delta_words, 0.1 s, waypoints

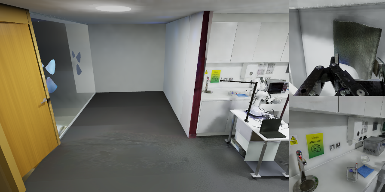R 2462 1266 2793, 60 80 5, -79 60 -5, 58. Camera 1141, 0 36 93, 100 0 0

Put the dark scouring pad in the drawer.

R left 3 up 3 near 1 tipaway 0 open 29
